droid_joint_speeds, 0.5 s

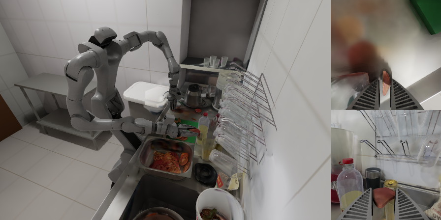R joints -90 -12 -13 -117 5 -14 7, 569 -43 211, 89 41 -19, 42 -91 1, 45. L joints -44 80 161 -113 -78 47 5, 281 421 20, -2 2 -100, -54 -84 -1, 22. Camera 656 -802 878, -28 77 -56, 94 34 0

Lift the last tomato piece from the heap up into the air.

[0.01, 0.00, 0.04, 0.02, 0.02, 0.01, 0.00, 0.66, 0.02, -0.01, 0.00, 0.01, 0.01, -0.02, 0.00, 0.81]
